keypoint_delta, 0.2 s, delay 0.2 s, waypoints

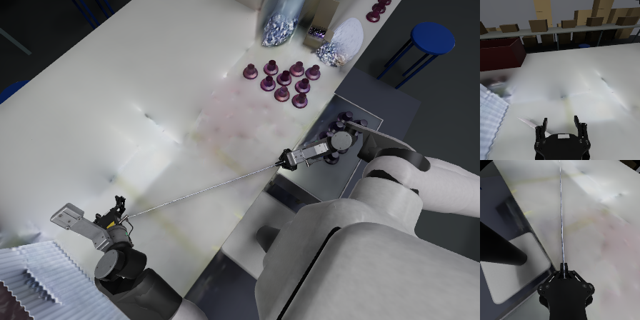R 158 744 212, -69 72 -11, -31 -15 94, 1. L -437 649 33, -61 59 53, 68 4 73, 70. Camera 805, 0 96 29, 100 0 0

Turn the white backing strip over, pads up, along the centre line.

R483498548517494452519506444
